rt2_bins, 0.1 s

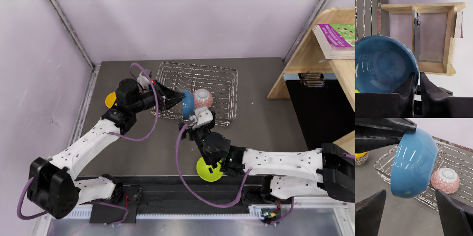R 243 -2 238, 93 37 -4, 37 -93 5, 76. L 299 27 296, 54 -83 -16, 3 -17 99, 6. Camera -110 20 854, 49 3 -87, 0 -100 -4

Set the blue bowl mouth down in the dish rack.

0 128 128 128 128 128 129 36 128 128 128 128 128 128 255
